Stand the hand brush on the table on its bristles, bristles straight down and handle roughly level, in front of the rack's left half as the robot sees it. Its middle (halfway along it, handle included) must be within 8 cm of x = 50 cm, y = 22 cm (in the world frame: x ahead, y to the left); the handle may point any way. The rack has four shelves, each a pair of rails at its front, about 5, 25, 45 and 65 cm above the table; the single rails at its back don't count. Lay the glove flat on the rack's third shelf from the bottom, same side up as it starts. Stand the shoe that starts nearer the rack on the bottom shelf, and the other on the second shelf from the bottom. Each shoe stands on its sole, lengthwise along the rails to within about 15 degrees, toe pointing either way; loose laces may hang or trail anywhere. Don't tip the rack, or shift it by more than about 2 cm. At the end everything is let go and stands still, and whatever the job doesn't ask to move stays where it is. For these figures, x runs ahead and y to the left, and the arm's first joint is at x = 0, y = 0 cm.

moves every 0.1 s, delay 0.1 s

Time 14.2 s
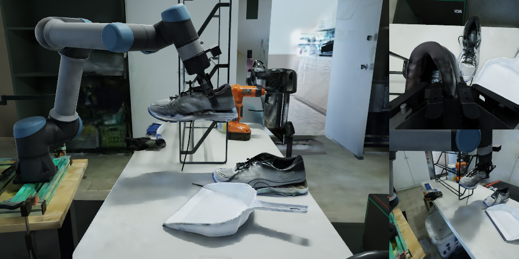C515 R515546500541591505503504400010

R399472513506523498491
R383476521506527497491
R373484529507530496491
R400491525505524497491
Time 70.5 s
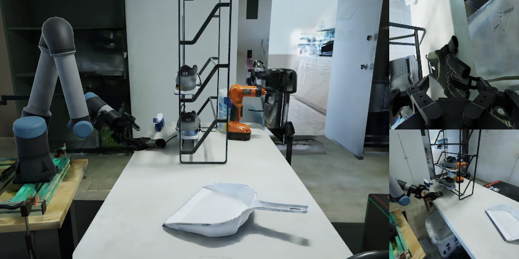C515 R434603591577553464449585516085

R502502500501500500460
R501501501500500500460
hold
R500501501500500500460
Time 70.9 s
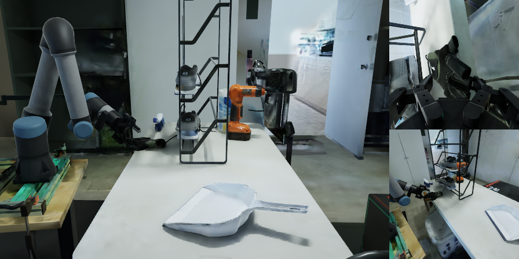C515 R434603591577553464449585516066

R500501501500500500460
R500501501500500500460
R499500501500500500460
R499500501500500500465
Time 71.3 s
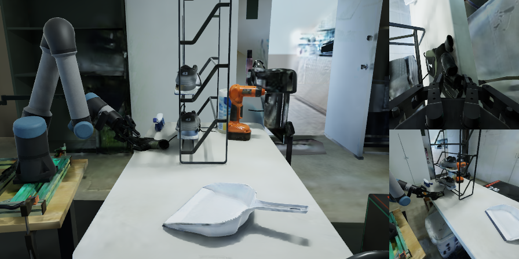C515 R434603591577553464449585516029

R499500500500500500478
R500500500500500500482
R500500500500500500483
R500500500500500500483
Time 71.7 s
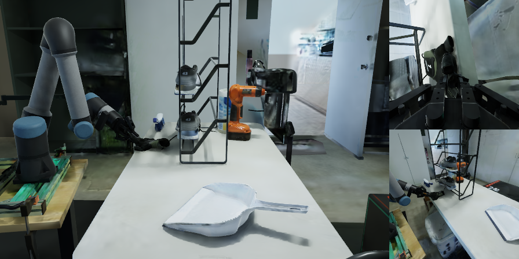C515 R434603591577553464449585516017

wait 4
R502489497
R505478494
R508468491
R510461489500500500485
R512456488500499499487
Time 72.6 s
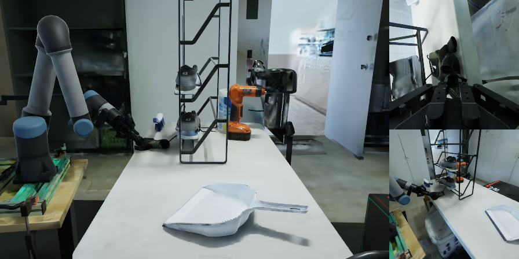C515 R435600591577553464449585516013

R515452487500498499487
R520448485499495497487
R524444484499493496490
R526439485499491494490
